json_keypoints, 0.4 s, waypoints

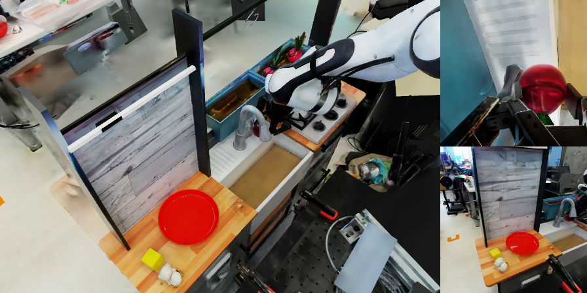R 625 -272 87, 31 26 -92, -95 15 -28, 49. Camera 219 348 916, 43 -44 -79, -72 -70 0
{"arm": {"points": [588.2, -303.3, 197.2, 658.1, -277.4, 97.0, 592.3, -267.1, 77.7]}}

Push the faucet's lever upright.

{"arm": {"points": [589.2, -302.7, 198.1, 638.8, -274.1, 91.6, 610.6, -269.8, 83.8]}}
